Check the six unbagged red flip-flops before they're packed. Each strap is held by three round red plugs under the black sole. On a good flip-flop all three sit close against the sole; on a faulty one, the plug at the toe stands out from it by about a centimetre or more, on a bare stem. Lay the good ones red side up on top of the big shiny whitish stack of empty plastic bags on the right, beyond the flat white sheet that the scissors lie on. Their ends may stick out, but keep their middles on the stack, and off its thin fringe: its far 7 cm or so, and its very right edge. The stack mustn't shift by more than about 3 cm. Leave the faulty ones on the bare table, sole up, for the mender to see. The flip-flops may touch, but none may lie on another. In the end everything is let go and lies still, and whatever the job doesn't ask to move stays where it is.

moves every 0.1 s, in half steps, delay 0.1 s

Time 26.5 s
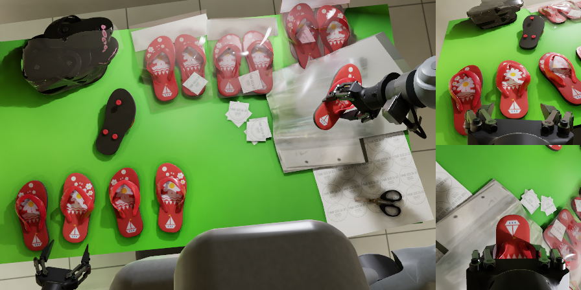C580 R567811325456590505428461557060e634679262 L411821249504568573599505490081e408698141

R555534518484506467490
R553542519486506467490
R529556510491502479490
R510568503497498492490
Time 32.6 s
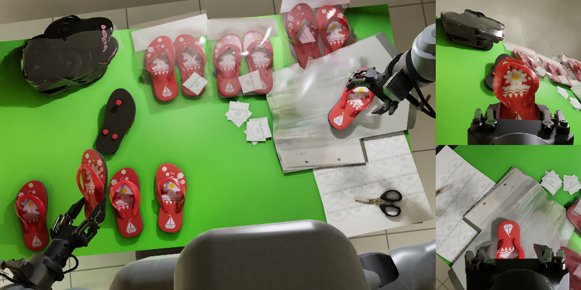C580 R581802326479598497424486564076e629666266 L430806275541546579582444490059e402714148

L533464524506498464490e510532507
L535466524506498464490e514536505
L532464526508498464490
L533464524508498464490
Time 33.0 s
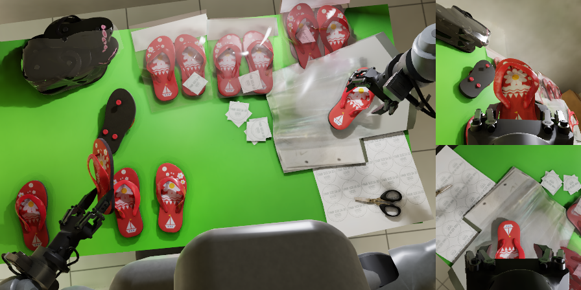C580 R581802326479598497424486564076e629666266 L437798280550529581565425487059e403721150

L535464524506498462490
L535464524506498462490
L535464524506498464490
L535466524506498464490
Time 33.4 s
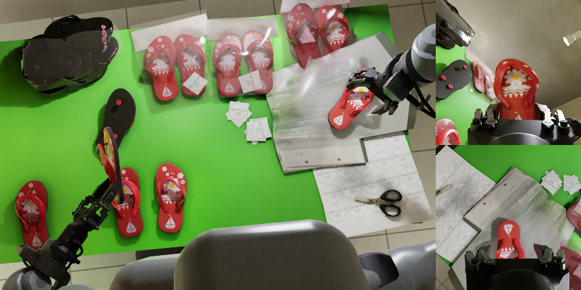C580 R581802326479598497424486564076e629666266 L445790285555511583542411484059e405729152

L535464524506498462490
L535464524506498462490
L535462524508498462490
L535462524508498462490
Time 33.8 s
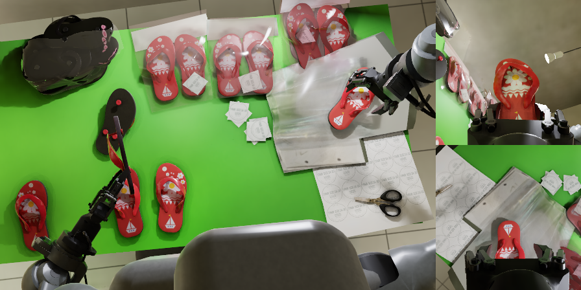C580 R581802326479598497424486564076e629666266 L452782290554491584516404480059e409736155

L521480515503498480490
L508496506e514510499
L500498502
hold
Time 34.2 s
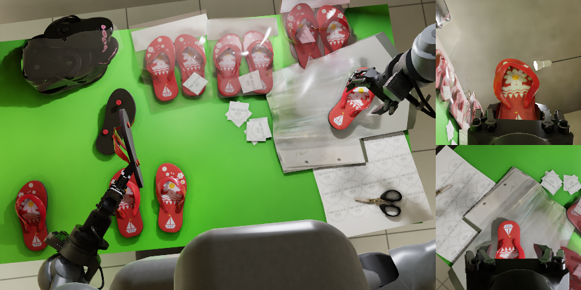C580 R581802326479598497424486564076e629666266 L455780292552486584508403479059e412741156

hold
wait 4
L525510510505506512490
L553520519508510525490
L563520524508512529490
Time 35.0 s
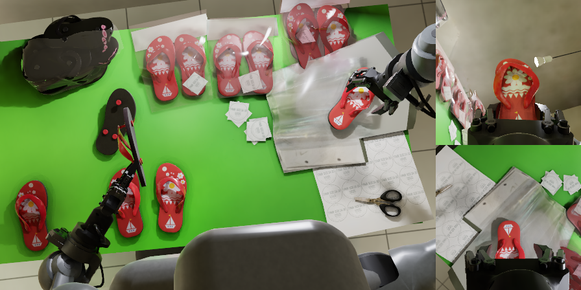C580 R581802326479598497424486564076e629666266 L460782294556488582517405475059e412743158

L565518524510512529490
L563518524510512527490
L565520524510512527490
L565518524510514529490
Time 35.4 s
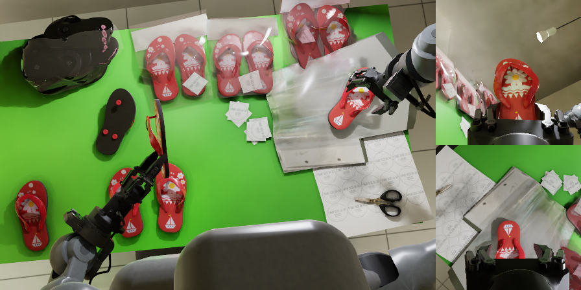C580 R581802326479598497424486564076e629666266 L473787299565497576534412467059e411749164

L565516524510514529490
L565516524510512529490e506530532
L567518524510512527490e510532535
L567516524510512527490
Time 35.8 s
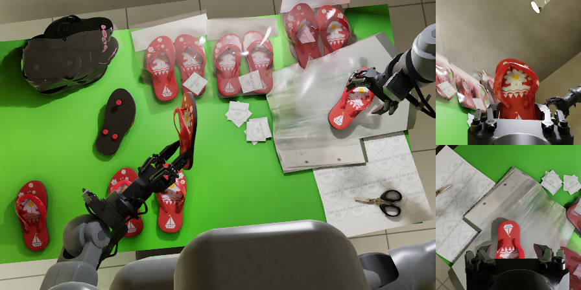C580 R581802326479598497424486564076e629666266 L484791303570506571548423459059e411754171

L565518524510512529490
L567516522508514529490
L567516522508514527490
L567514524510514527490
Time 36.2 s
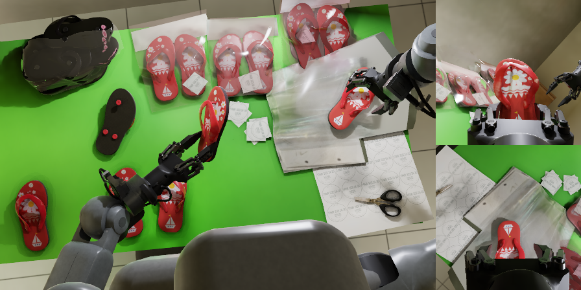C580 R581802326479598497424486564076e629666266 L497796308574518565559437449059e411760179

L567518522510512527490
L567516524510512527490e521532551
L569518522510514529490
L567518524510514529490
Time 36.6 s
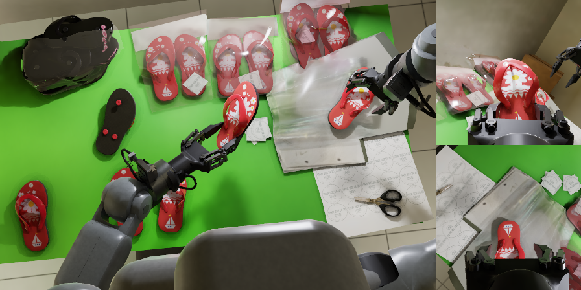C580 R581802326479598497424486564076e629666266 L511801314574531559567458439059e415767192

L567520522508514529490
L567522522508512529490
L567520522510512527490
L567522520510514527490
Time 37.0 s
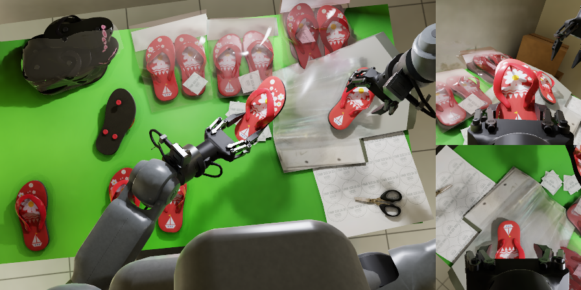C580 R581802326479598497424486564076e629666266 L524806319571543556568477431059e420772205

L565524522508514529490
L565522522508514531490
L567522522510514529490
L563530520508512527490
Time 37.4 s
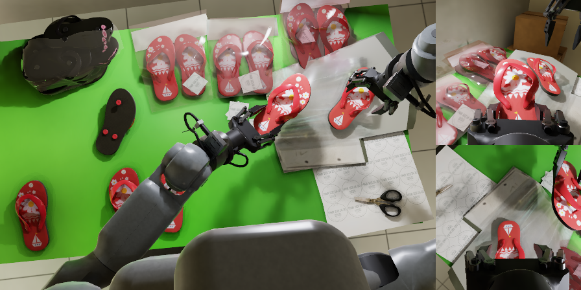C580 R581802326479598497424486564076e629666266 L537810325566554553564496424059e426775220

L551538515507510522490e521500572
L532528508505506514490e505496552
L512534501501504508490
L506536496
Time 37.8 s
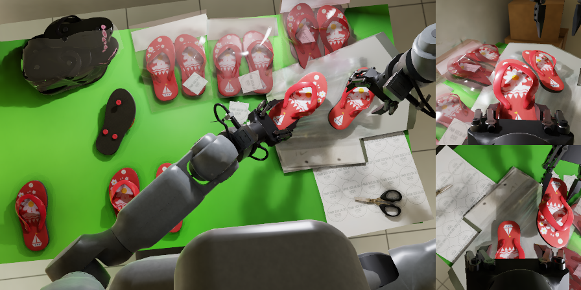C580 R581802326479598497424486564076e629666266 L543816327562559552561506421059e430775230

L502536498
L504528498
L504524496e491496515
L502516496e487494519
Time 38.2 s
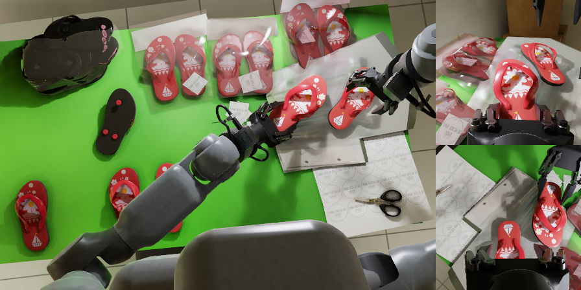C580 R581802326479598497424486564076e629666266 L544821327562559552561506421059e430775231

L500514498
L500514498
L500516498
L500514498
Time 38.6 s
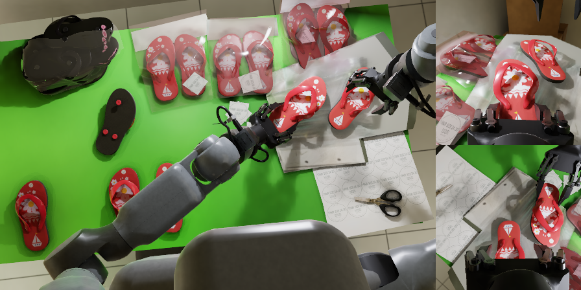C580 R581802326479598497424486564076e629666266 L544824327561560552561506421059e428774234

L502514496e489494515
L502512496e487492519
L500508498500502502517
L500504498500502502517
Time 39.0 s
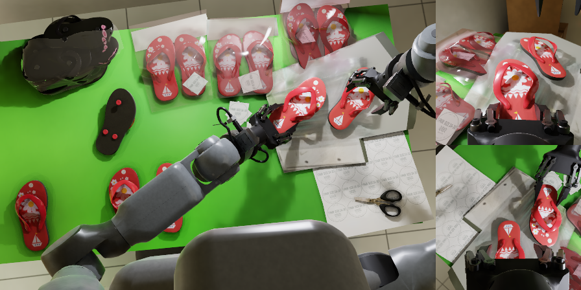C580 R581802326479598497424486564076e629666266 L544826327561560551561506421061e427774235

L500502498500500500514
L500504496
L500504496
L500504496
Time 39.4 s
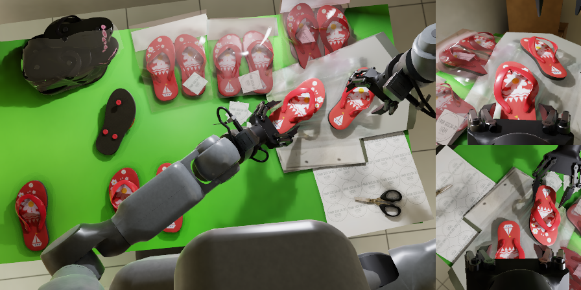C580 R581802326479598497424486564076e629666266 L544825328561560552561506421075e427774236

L500504496
L500504498
L500502498
hold
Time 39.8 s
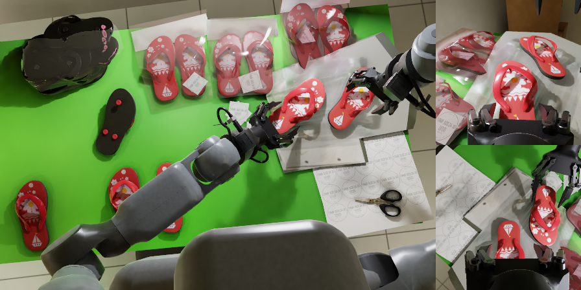C580 R581802326479598497424486564076e629666266 L544826327561560551561506421075e426773235

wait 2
L491458491
L483416481
L479388481504502500500
L475388478504504500500
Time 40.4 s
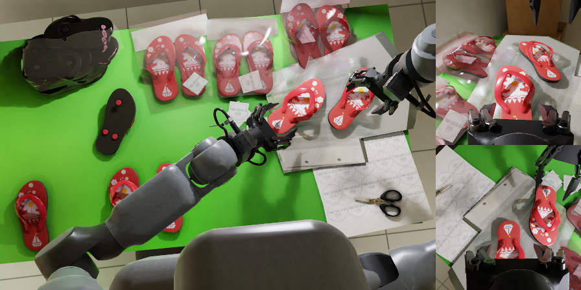C580 R581802326479598497424486564076e629666266 L541814323561561551561505421075e419769240

L459420485507516510500
L449450487511524519500e405390614
L436480494511528523506
L436494494511530523506
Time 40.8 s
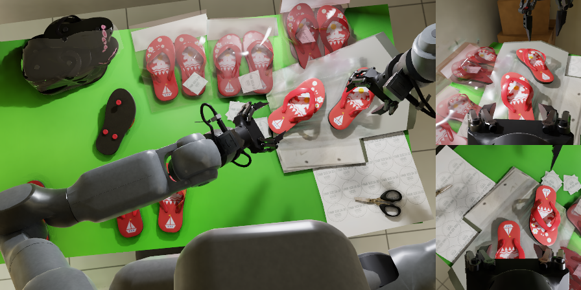C580 R581802326479598497424486564076e629666266 L531803319561565544548514413077e401751258

L430502498508530525500
L432504496508530525500e451404547
L430502502510530525500e455400543
L428504497510530525500
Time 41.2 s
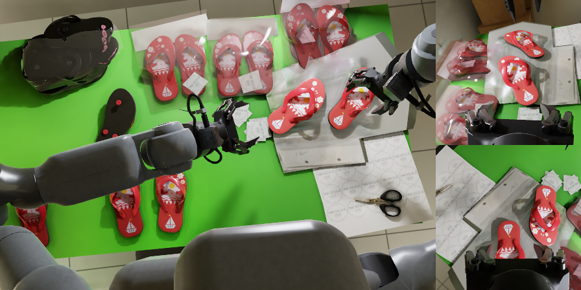C580 R581802326479598497424486564076e629666266 L517805318558573535524526406081e390734266

L430504498508530525500
L430504496508530525500
L432502494510530525500
L433504488508530525500
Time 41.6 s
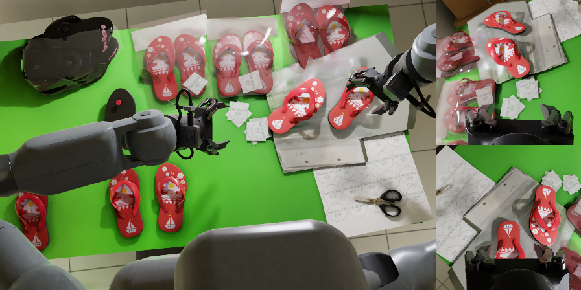C580 R581802326479598497424486564076e629666266 L502806316551581528498534406081e384719270

L435504482508530525500e483434509
L433504480508528525500e486438505
L436504472508530525500
L438504470508530525500
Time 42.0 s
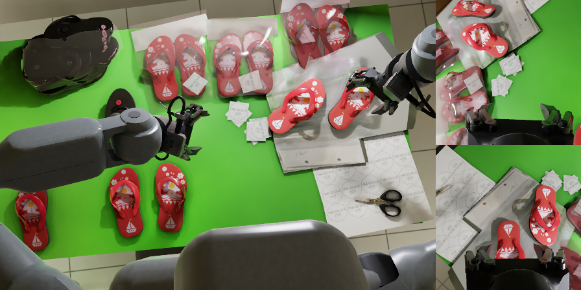C580 R581802326479598497424486564076e629666266 L489808311541588522471536411081e380707270

L442504464507528522500
L444504460507528522500
L445504454507528522500
L449502453507528522500
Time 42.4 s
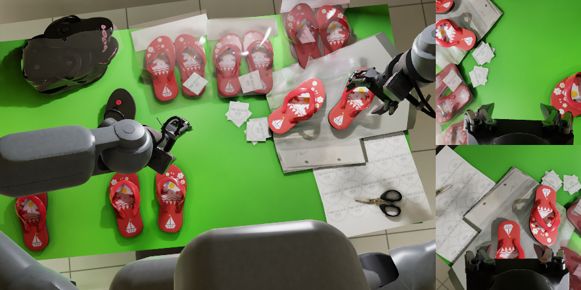C580 R581802326479598497424486564076e629666266 L477810303530593520448533422081e378700269

L451502451507528520500e487484485
L453502449507526520500e485490481
L455504445505524520500
L458504443505526518500
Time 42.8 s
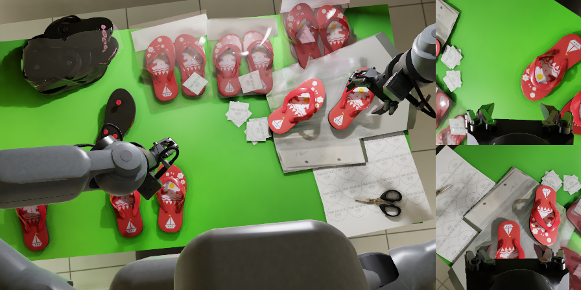C580 R581802326479598497424486564076e629666266 L467811292519596519429527435081e376696267

L455504445507526518500
L454504443505524520500
L456502443505524520500e491506485
L457502447507526520500e489514481
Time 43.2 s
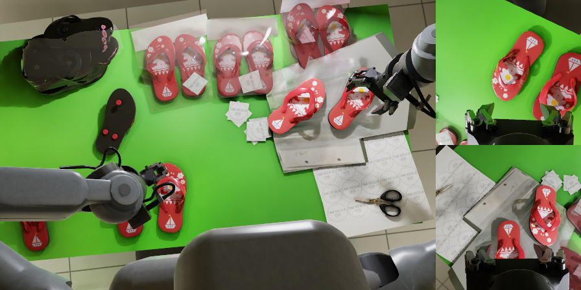C580 R581802326479598497424486564076e629666266 L457812282508597522415518451081e375693266

L476504460501514510500
L480504465501512508500
L472502470505516512500
L472502464501516512500e491516485
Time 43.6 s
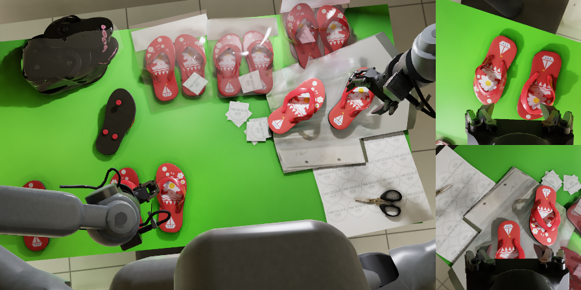C580 R581802326479598497424486564076e629666266 L452813275503597524409513461081e374695264

L487500481502508506500e486522475
L491502483502504506500
L489500487502508506500
L487502481502508506500e489516477
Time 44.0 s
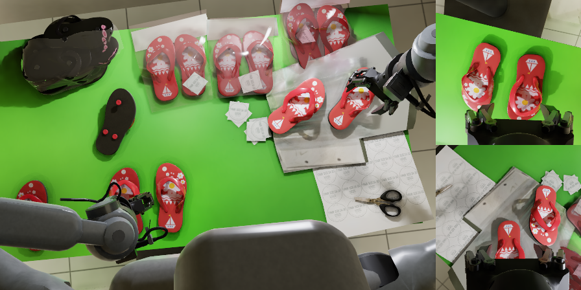C580 R581802326479598497424486564076e629666266 L448813270499597524405507468081e373698261

L487500487502506506500e486520471
L495500486500504502500
L496498496502504502500
L493500492502504504500
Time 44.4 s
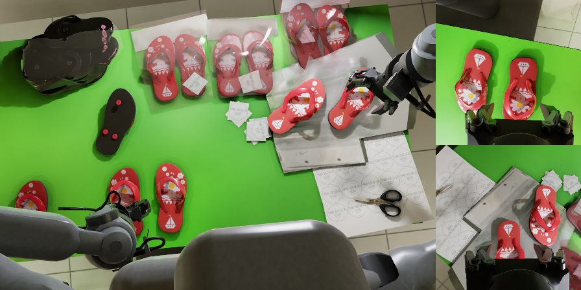C580 R581802326479598497424486564076e629666266 L445814268496597526404504472081e371700258

L493502492502504504500e491512481
L495502490500504502500e490514475
L498500496
hold
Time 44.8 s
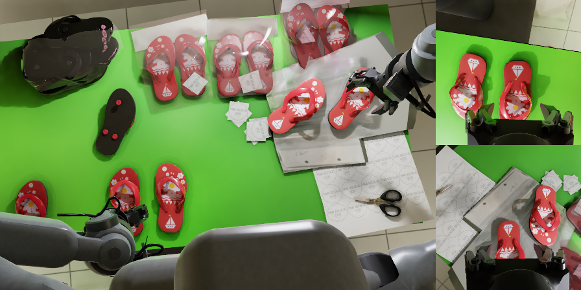C580 R581802326479598497424486564076e629666266 L444814266495596526403502474081e370702256

hold
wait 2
L500524498
L500550494
L495562492
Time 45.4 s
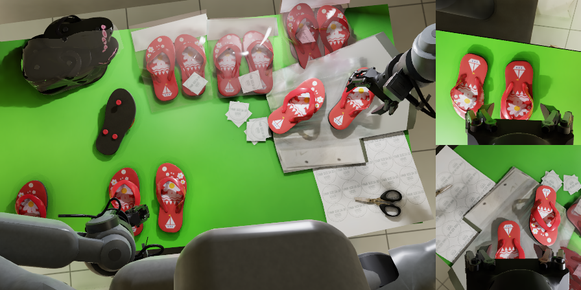C580 R581802326479598497424486564076e629666266 L445818265496596527403503474081e371704256

L495562492e507550490
L494556496e501550480
L494548498
L496540504
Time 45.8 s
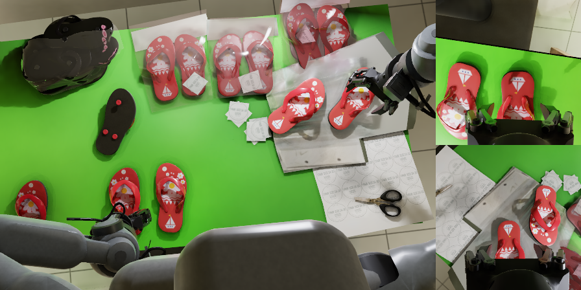C580 R581802326479598497424486564076e629666266 L444829264496596526403503474081e372712256

L498538506
L498522504500500502463e501522486
L496508502500500502463e495514482
L498502502500498500474
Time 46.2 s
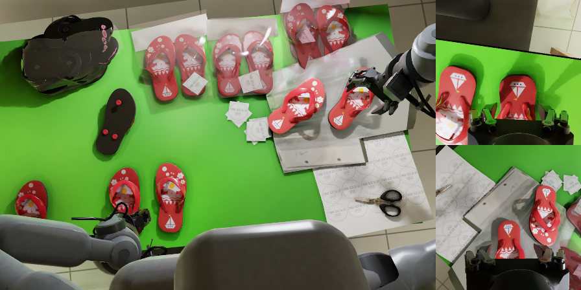C580 R581802326479598497424486564076e629666266 L444834264495596526403502475059e373716255

L498502502500500500486
L498500502500500500486
L498500502500500500486
L502470502
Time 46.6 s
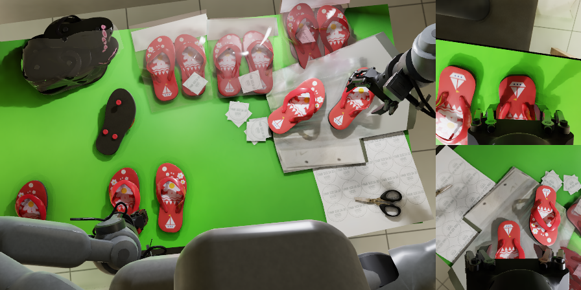C580 R581802326479598497424486564076e629666266 L444834265495596526403502475059e372714253

L504440504500500496490
L519434511501504484490e462450437
L525444516502506476490e459446419
L528454526500506470490
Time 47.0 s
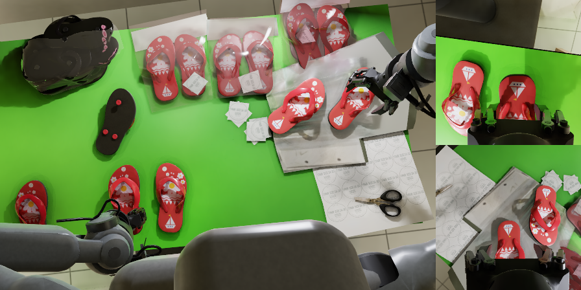C580 R581802326479598497424486564076e629666266 L446824266502597526403509477059e368708246

L532460530500508466490
L530460534502508464490
L528462532500508464490
L526464536502506466490
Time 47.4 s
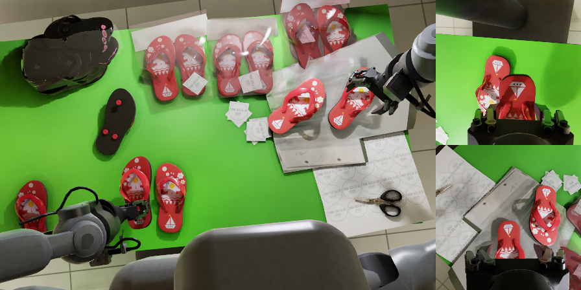C580 R581802326479598497424486564076e629666266 L455815270533592523408537484059e362698227

L526464538502506466490
L526464534500508466490
L524464536500508466490
L524466534500506466490
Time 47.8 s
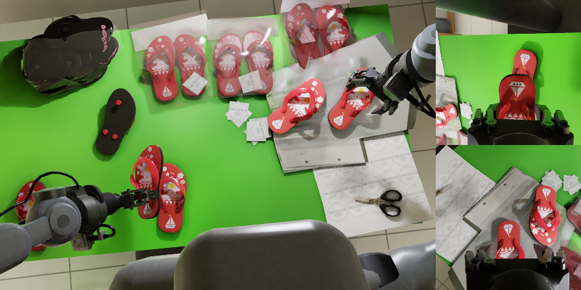C580 R581802326479598497424486564076e629666266 L462807276557580520421560489059e361695219

L524468536500506466490
L524468534500508466490
L524468534502508466490
L524468532500508466490
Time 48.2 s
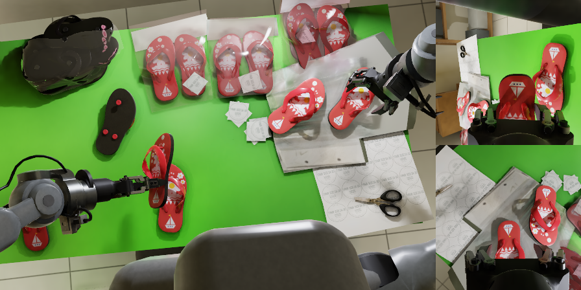C580 R581802326479598497424486564076e629666266 L469799282578561516439579494059e361695222

L524470530498508466490
L526470530498508466490e505526542
L526470528500510466490e509532545
L526470528500508464490
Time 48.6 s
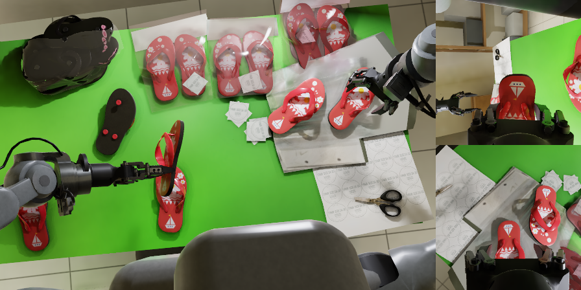C580 R581802326479598497424486564076e629666266 L475790287592538509462592497059e362699231

L526472530498508466490
L526472528498510466490
L526470528500510466490
L526474528500508466490
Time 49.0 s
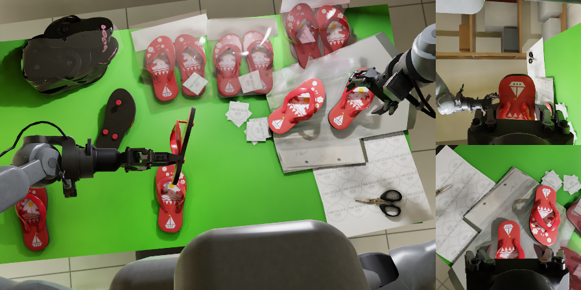C580 R581802326479598497424486564076e629666266 L482782292599512502488599498059e366706243

L526472528498508466490
L515486517499504482490
L501502508
hold
